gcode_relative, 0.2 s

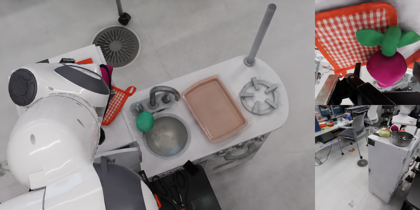R 605 -85 28, 32 -40 -86, 85 51 8, 80. Camera 96 -65 1054, 35 -13 -93, -34 -94 0

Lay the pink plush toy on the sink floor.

G91 G1 X0.5 Y-0.4 Z-0.3 A-0.1 B0.2 C-0.2 S39.3
